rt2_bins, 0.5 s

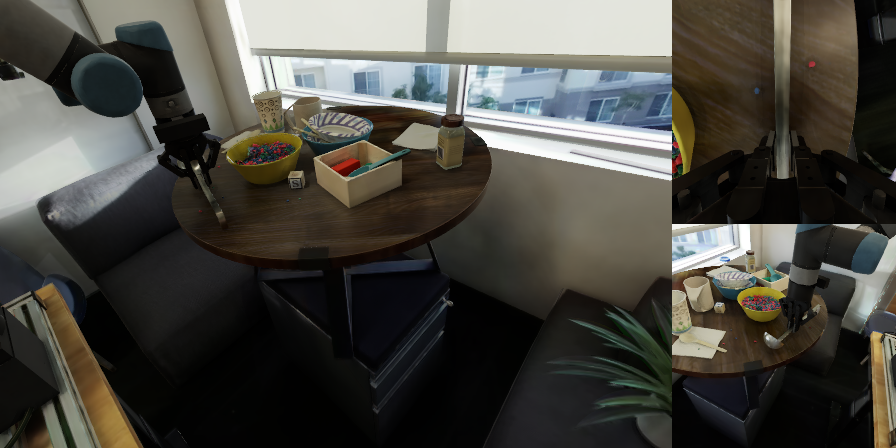R 455 99 35, 1 5 -100, -96 28 0, 12. Camera 220 -591 361, 53 60 -60, 68 -72 -11

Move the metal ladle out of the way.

0 128 128 129 128 128 129 152
